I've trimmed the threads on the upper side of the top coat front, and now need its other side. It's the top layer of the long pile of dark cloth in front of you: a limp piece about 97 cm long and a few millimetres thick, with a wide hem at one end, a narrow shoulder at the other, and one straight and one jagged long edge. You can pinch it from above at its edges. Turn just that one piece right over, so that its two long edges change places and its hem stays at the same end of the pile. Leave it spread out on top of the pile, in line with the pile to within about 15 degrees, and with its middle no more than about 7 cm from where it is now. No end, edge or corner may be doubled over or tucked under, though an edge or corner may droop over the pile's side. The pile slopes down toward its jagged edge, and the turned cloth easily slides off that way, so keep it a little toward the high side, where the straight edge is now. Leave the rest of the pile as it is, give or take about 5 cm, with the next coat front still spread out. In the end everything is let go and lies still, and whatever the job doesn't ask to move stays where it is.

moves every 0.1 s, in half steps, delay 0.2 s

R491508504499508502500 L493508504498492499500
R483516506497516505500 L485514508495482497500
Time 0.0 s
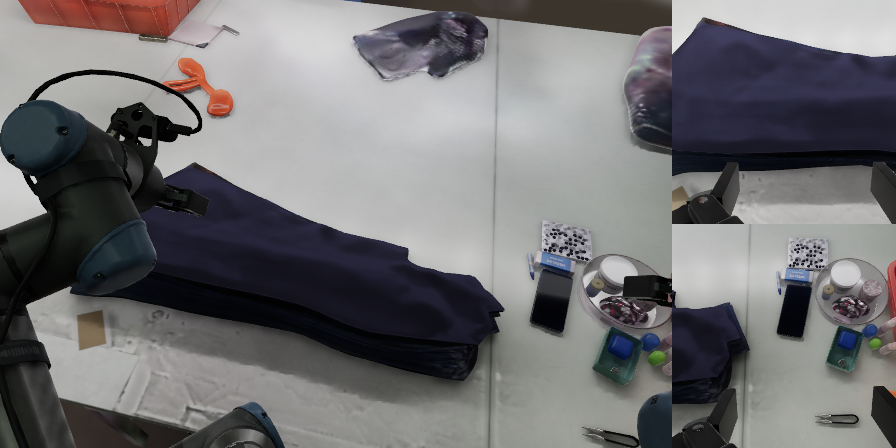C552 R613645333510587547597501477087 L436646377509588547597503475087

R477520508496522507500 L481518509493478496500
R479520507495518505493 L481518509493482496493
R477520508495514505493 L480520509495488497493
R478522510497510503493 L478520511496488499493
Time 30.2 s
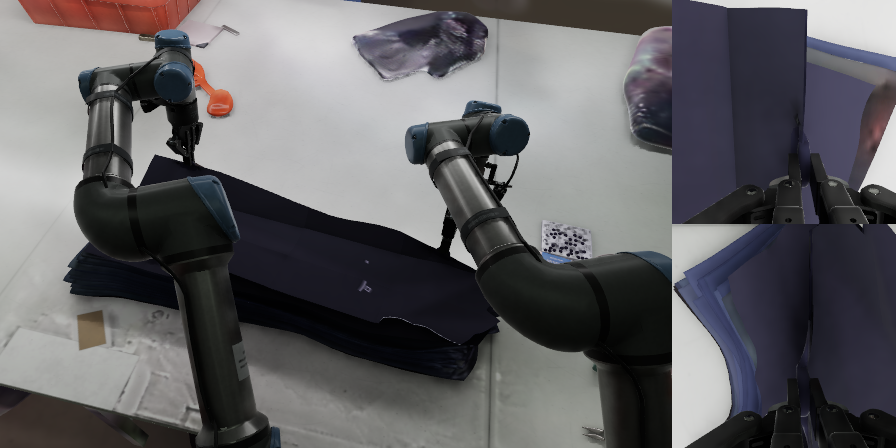C552 R562720405479577440468437430009 L404720477492597478532523592009

R503518505 L506528507
R501518506 L506528507
R501516506 L505524505
R501514504500502498492 L505522505
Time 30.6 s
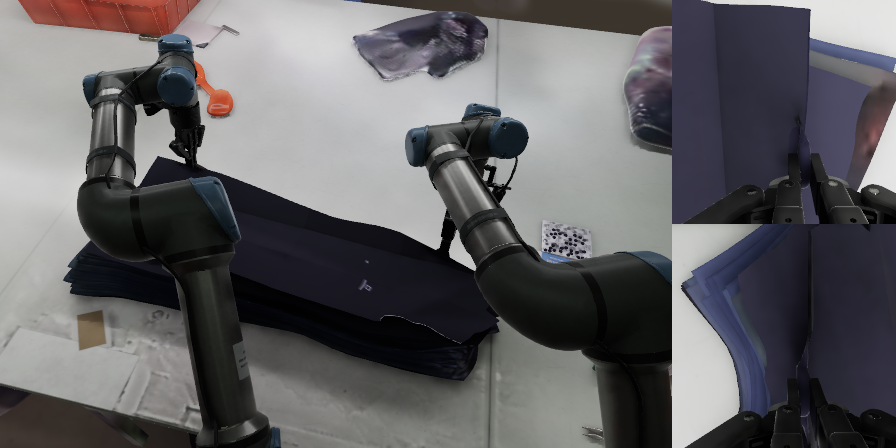C552 R562723406479577440467437430009 L405724478492597478532523592009

R501512506 L505522503
R501512504 L505522503
R501510504 L505516503
R501506504 L505516503
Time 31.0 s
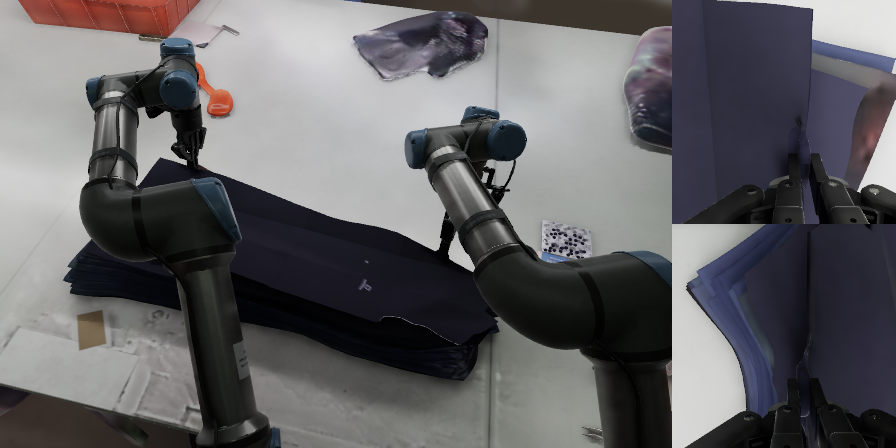C552 R563725406479577440466437430009 L405726479492597479532523592010

R500508502 L505514503
R501508504 L504516501
R501508504 L504516501
R502508501 L506516501
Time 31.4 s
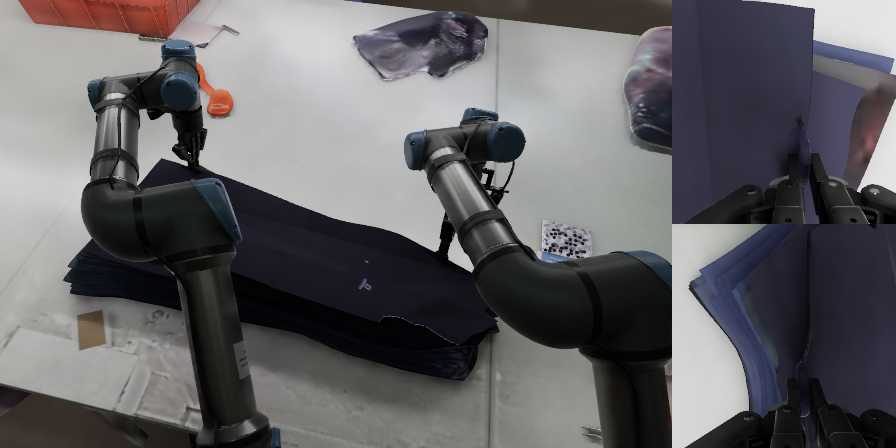C552 R563726406479577440466437430009 L405728480492597478532523592010

R502506501 L506516501
R502508501 L506516501
R501506504 L504516501
R501508504 L504514501
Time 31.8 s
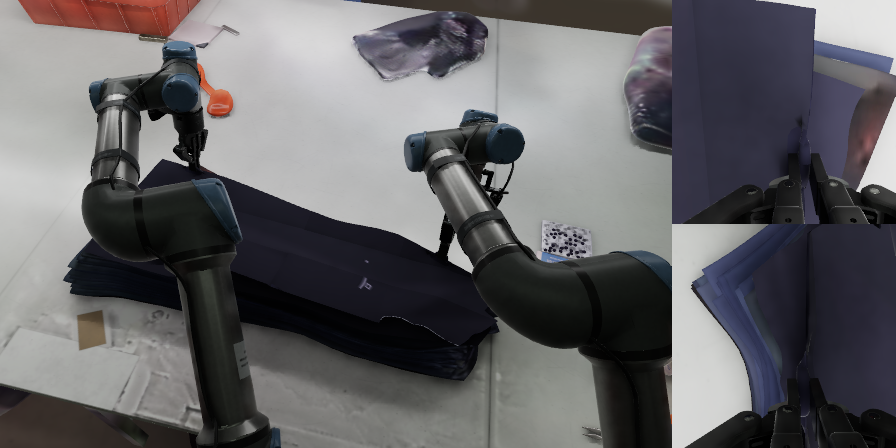C552 R563727407479577440466437430009 L405729480491597479532523592010

R500506502 L504514501
R500506502 L504514501
R500506502 L504514501
R502506501 L504514501
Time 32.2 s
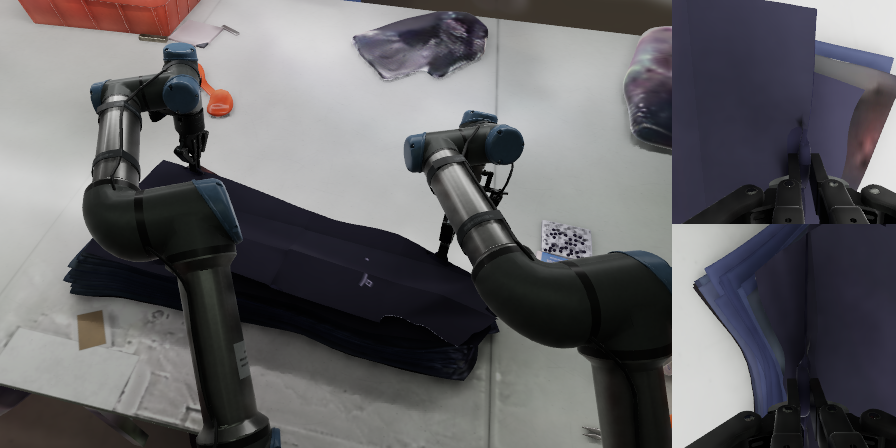C552 R563728407479577440466437430009 L406730480492597479532523592010

R502506501 L504514501
R502508501 L504514501
R500506502 L504514501
R500504502 L504512501
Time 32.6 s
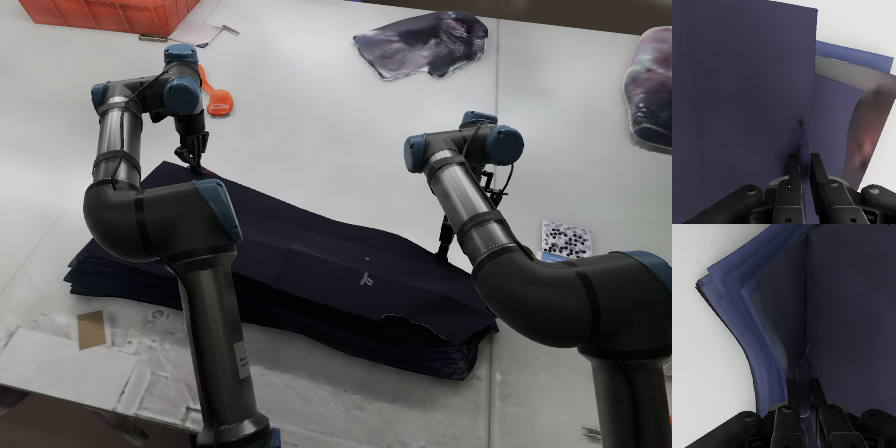C552 R563729407479577440466437430009 L406731480492597478532523592010

L504510499
L504510499
L504508499
L504508499
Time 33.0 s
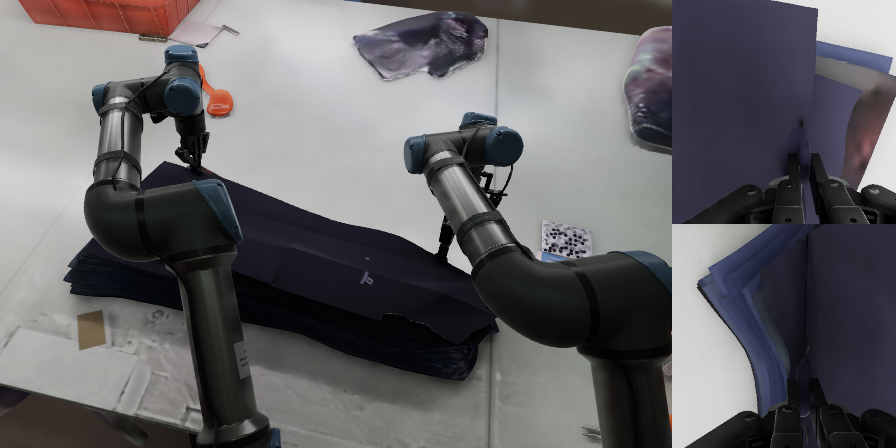C552 R563729407479577440466437430009 L406731481492597479532523592010

L502506500
L502504500
hold
hold
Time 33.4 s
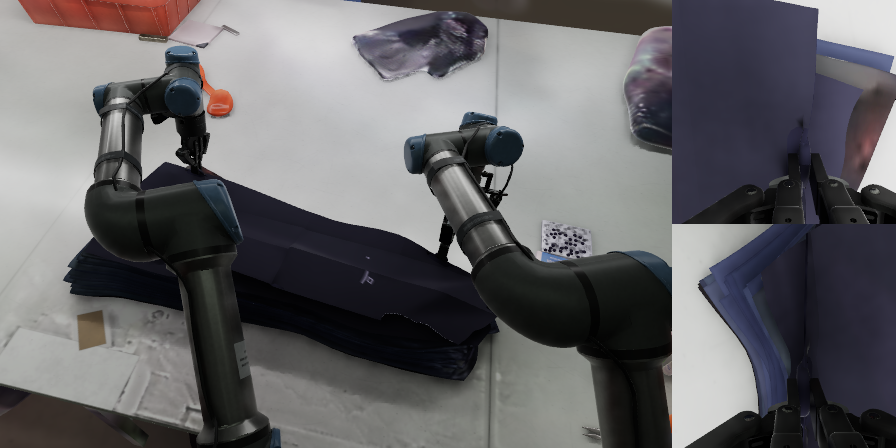C552 R563729407479577440466437430009 L406732480492597478532523592010

hold
hold
R500500500500500500528 L500500500502500500526
R500500500500500500528 L500500500502500500526
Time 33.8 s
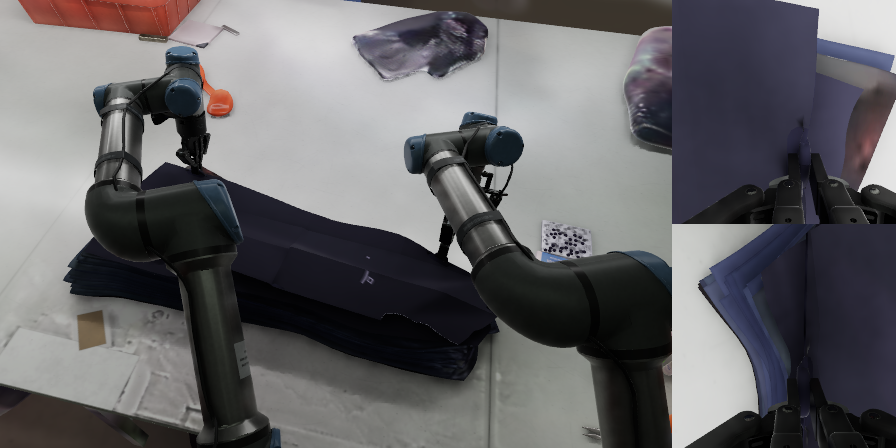C552 R563729407479577440466437430009 L406732480492597478532523592010

R500500500500500500528 L500498500502500500526
R500500500500502500518 L498492500500500500516
R500500500500502500506 L498494500
hold
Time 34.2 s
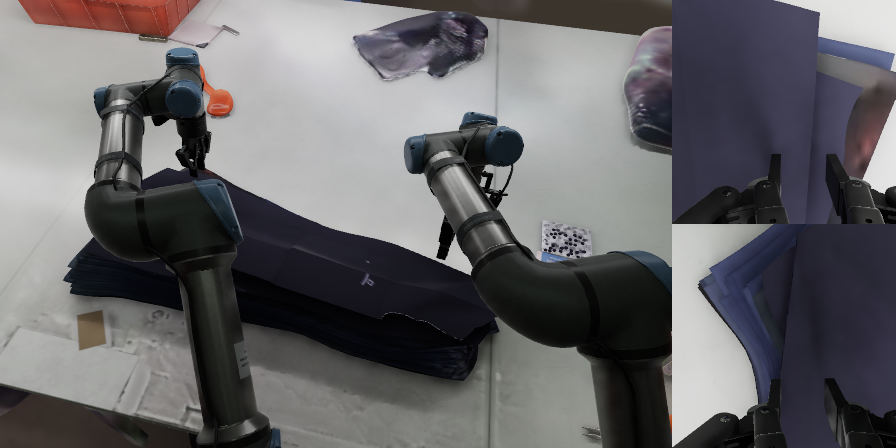C552 R563729407479577440466437430034 L406733480492597479532523592034

L498506499
L500506498
hold
hold
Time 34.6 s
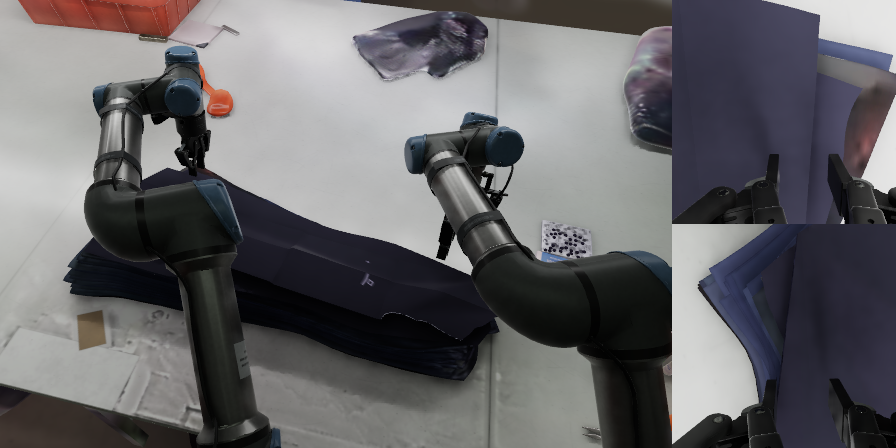C552 R563729407479577440466437431037 L406732480492597479532523592036

hold
hold
R501486504504500499500 L501486504502500500500
R501472506506500499500 L501472506
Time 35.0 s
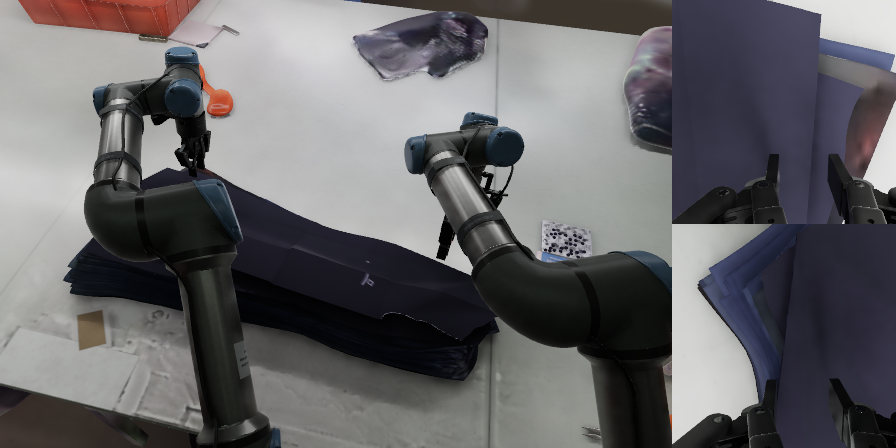C552 R563729407479577440466437431037 L406732480492597478532523592036

R502442508517498494500 L504440507509500496500
R502422508524498490500 L504416507513500495500
R500398500534500488500 L500394500517500494500
R497390495536500487500 L497384495517500494500
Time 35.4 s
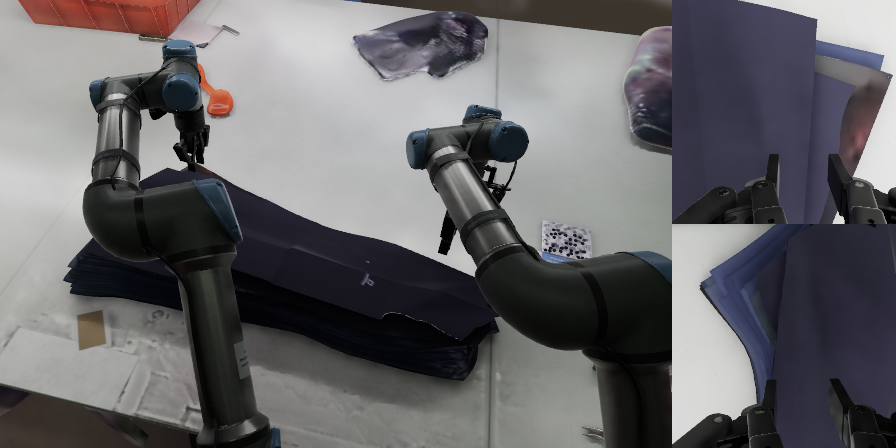C552 R564723408481581445464442427037 L407726481493598481532520593036

R491386481538500487500 L491380480519500493500
R488388474538498487500 L489384472521500493500
R488408468534500488500 L488404466517500494500
R489424470529500491500 L491422469515502494500
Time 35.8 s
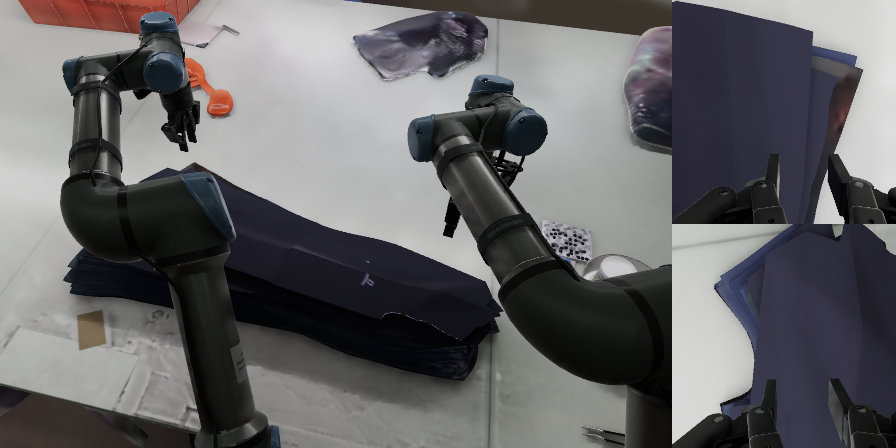C552 R563703407488593465461463416037 L406706480497600492533508594036

R493462481515500494500 L493458481507502496500
R496484493506500499500 L496480493
hold
hold
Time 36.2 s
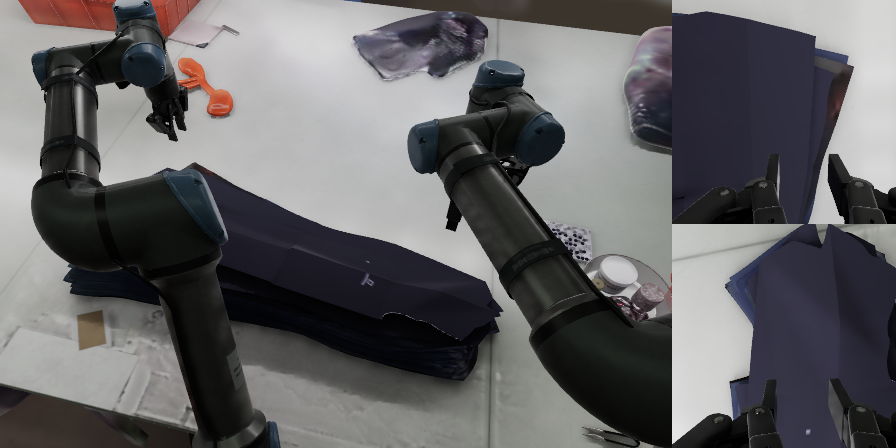C552 R561691402492598480459479411037 L404694475501600500534500594036

L500504500
hold
hold
hold
hold
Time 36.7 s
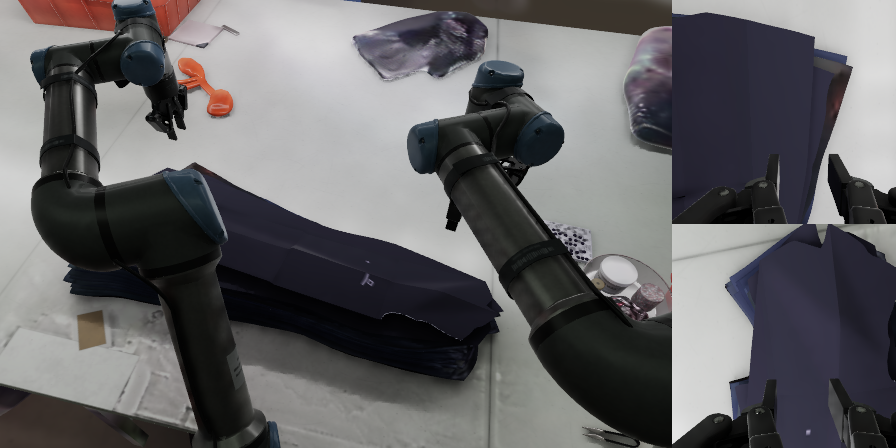C552 R561691402492598480459479411037 L404693475501600500534500594036

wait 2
R500512502 L500512502
R501524504498500499500 L501524504497500503500
R501534504496502499500 L503532505
R503534503 L503532505495498503500
R503532503496504501500 L505530505494500501500
R502528501 L503526503
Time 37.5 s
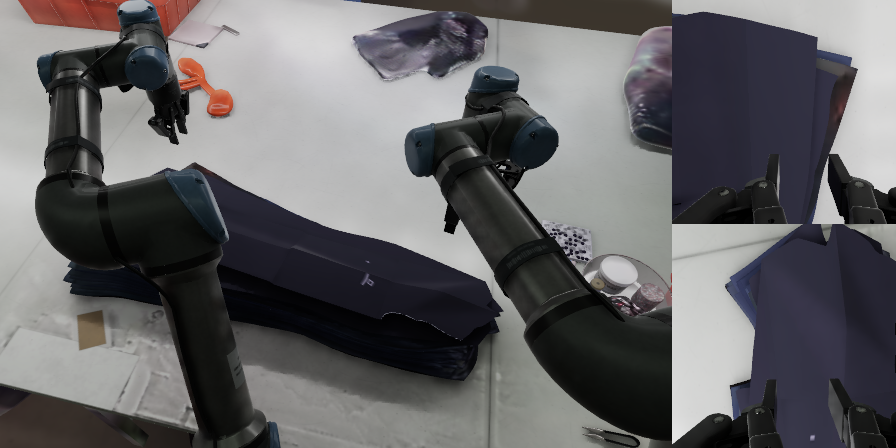C552 R561695403493598479459478412037 L404698476500600498534502594036

R502528501 L503524505496500501500
R502528501498502500500 L503526505496500501500
R503534503496502499500 L504532507495500503500
R503534503 L505530505
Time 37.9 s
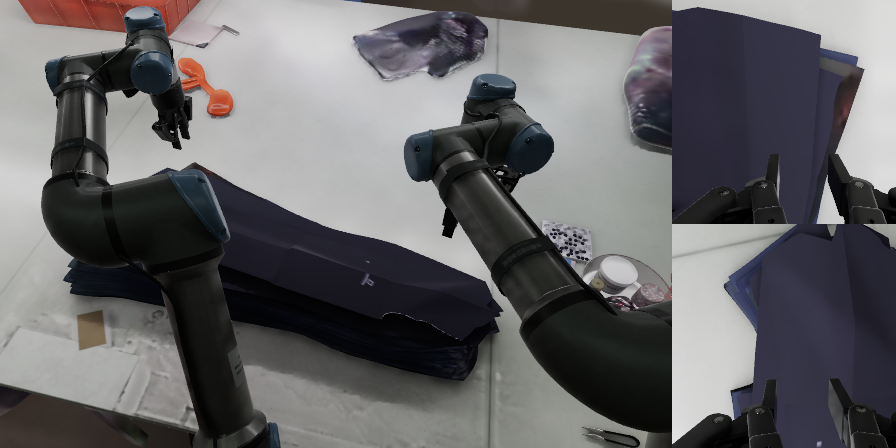C552 R561700404492597478457477413037 L404703476499600495533505594036

R503534503496502499500 L505530505495500503500
R502526501 L503524505
R504528501496504501500 L503526505
R502528501 L503526505496500501500
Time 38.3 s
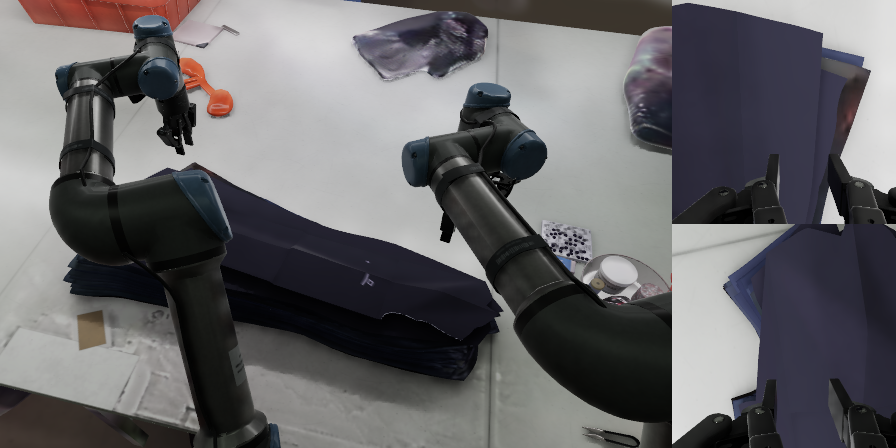C552 R562705405492597476456475414037 L405709477497600492533508594036

R503534503496504501500 L505532505
R503534503 L503530505494500501500
R503534503496504499500 L503530505495500503500
R502526501 L503526505495500503500
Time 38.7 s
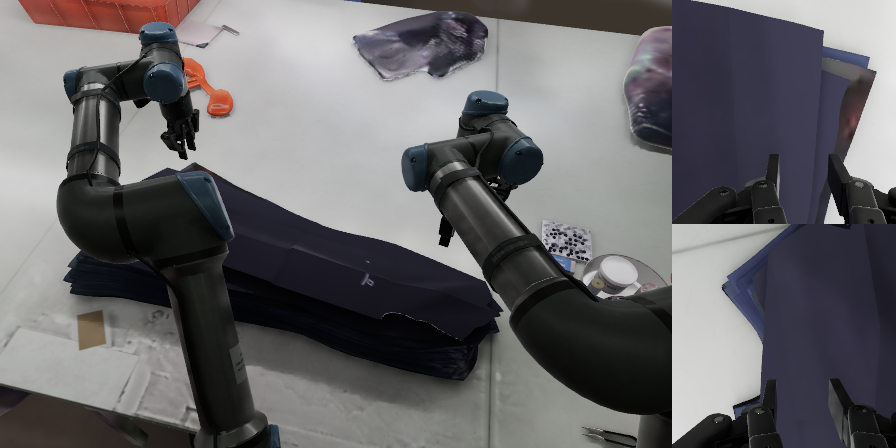C552 R562710405491596475455474415037 L405714478497599490533511594036

R502528501496502501500 L505524505
R503526503496502501500 L505526503496500501500
R505532503 L503530505494500501500
R503528503496504501500 L503530505494500501500
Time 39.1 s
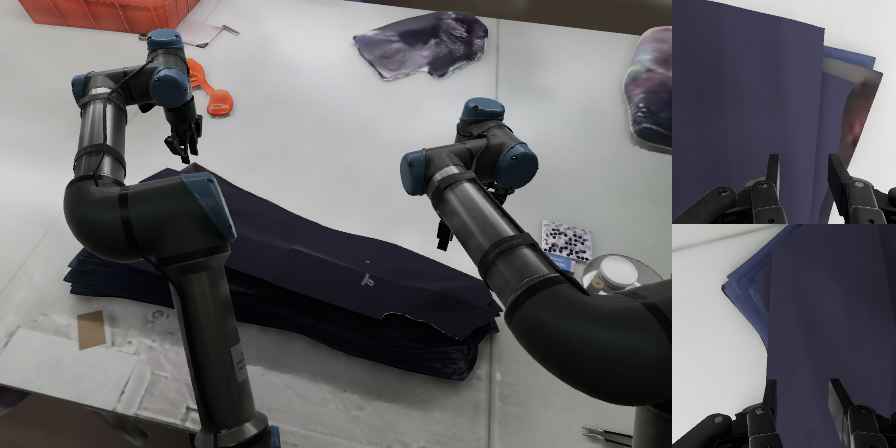C552 R562715406491596473454472416037 L405719479495599487533514594036

R503526503 L503524505
R502526501 L505522503497500503500
R502520501498502499500 L503518503
R502520500 L503516503
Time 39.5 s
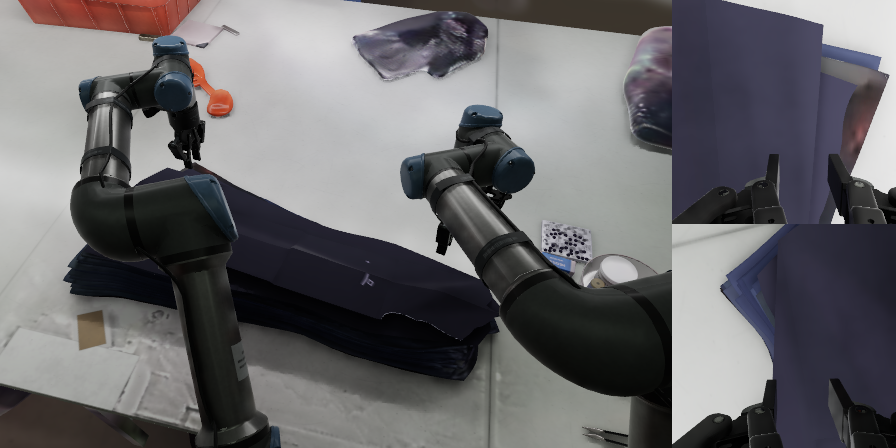C552 R562720407490595471452470417037 L406724480495599484533516593036

R502518500 L503512503498500500500
R502516501498500500500 L503514503
R502516500 L505514503
R502514501 L503512503498500500500
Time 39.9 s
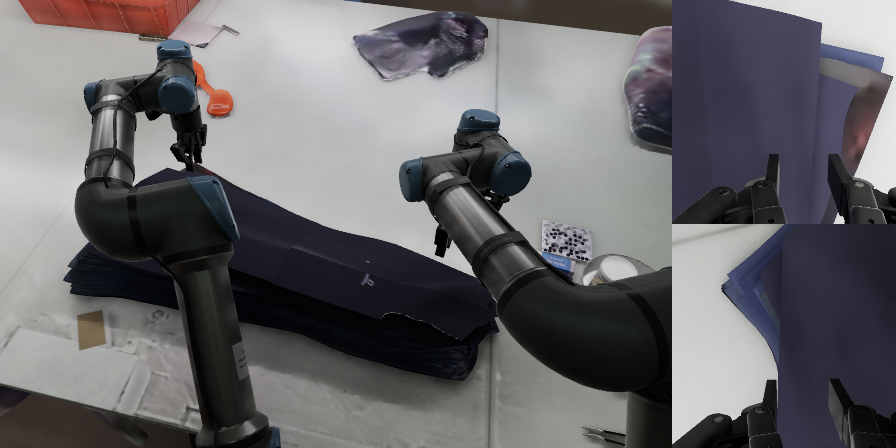C552 R562724407490595470451470418037 L406727480494598483532518593036

R502510500498502500500 L503512503
R502512500 L502510501
R502510500 L504508501498500500500
R502508501 L504508501
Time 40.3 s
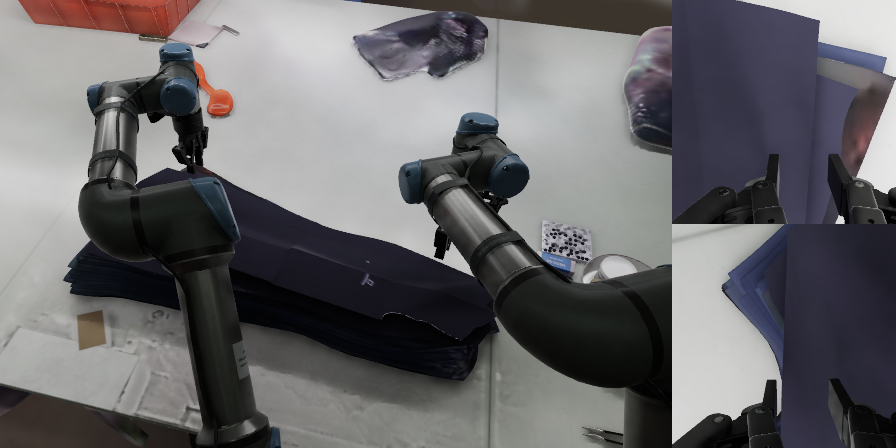C552 R562726407490595469451468419037 L406730481494598482532519593036

R502508501 L502506501
R502508500 L502504501
R502508500 L502506501499500502500
R502508500498502500500 L502506501
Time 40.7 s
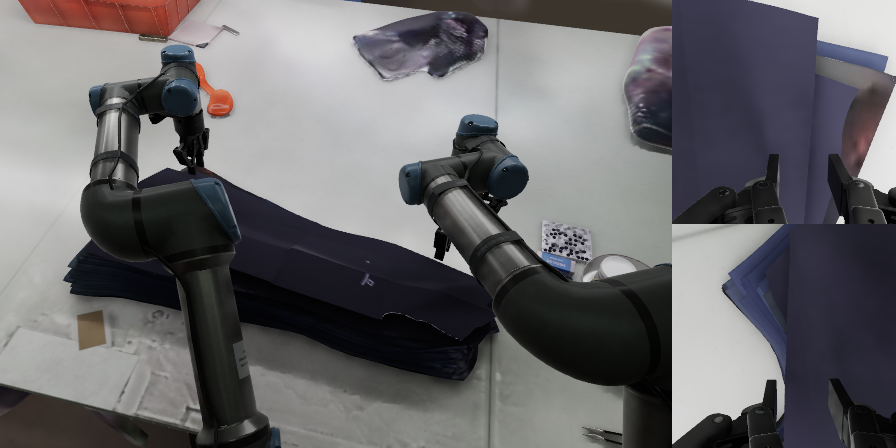C552 R563727408490595469451468419037 L406731481494598481532520593036

R502508500 L502504501
R502506500 L502504501
R502504500 L502504501
R502506500 L502504501
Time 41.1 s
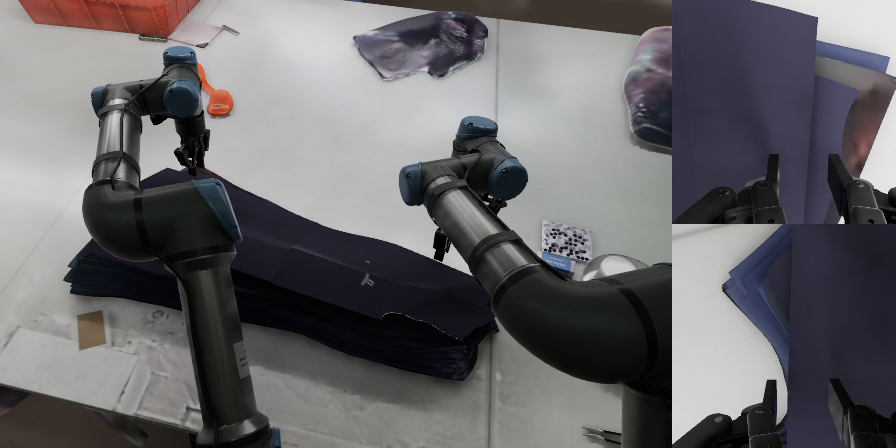C552 R563729408489594469450468419037 L406732481493598480532521592036

R502506500 L502504501498500500500
R502508500 L502506501
R501508498 L502506501
R501508498498500500500 L504504501
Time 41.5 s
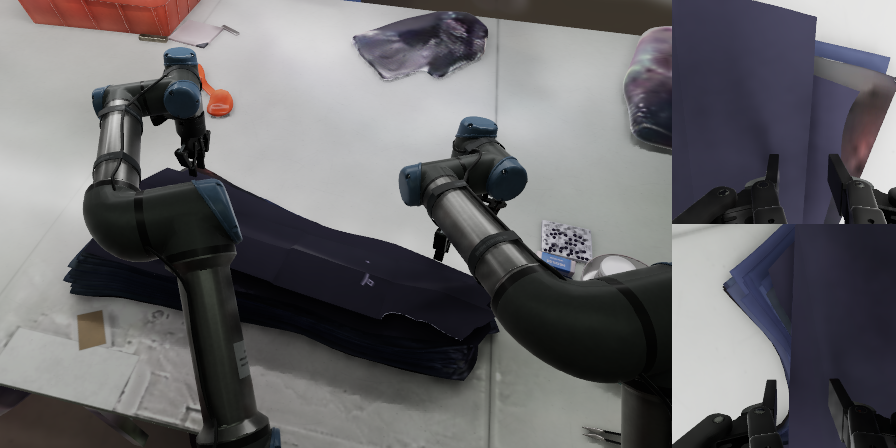C552 R563729408489594469450468419037 L406733481493598480532522592036

R501506498 L504504501
R502504500
hold
hold
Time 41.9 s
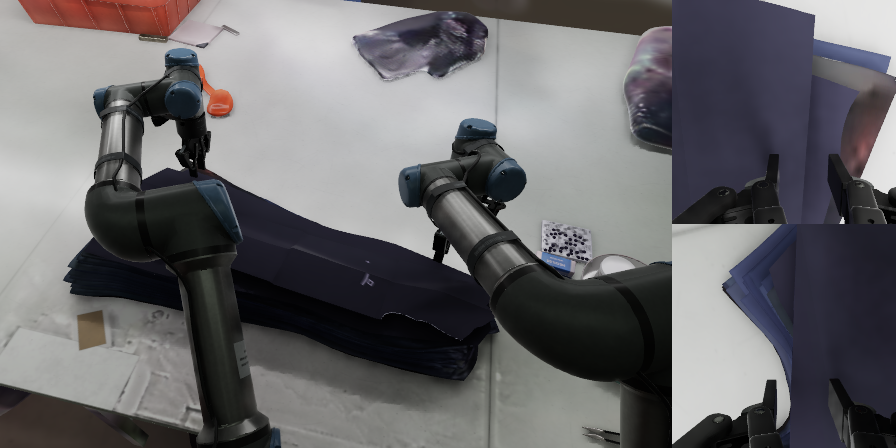C552 R563730408489594468450467420037 L406734481493598479532522592036

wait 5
R502502500 L500502500
R502504500498502500500 L500502500498502500500
R502506500 L500504498
R501506498 L500504498
hold
R501504498 L498498500
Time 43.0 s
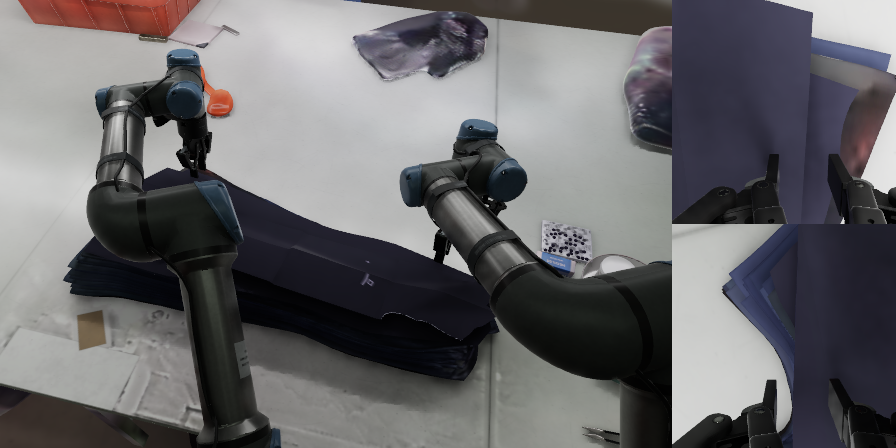C552 R563731408489594467450466420037 L407735481492597478532523592036

R500504500 L498500500
R500506498 L498502500
R500506498
R500506498
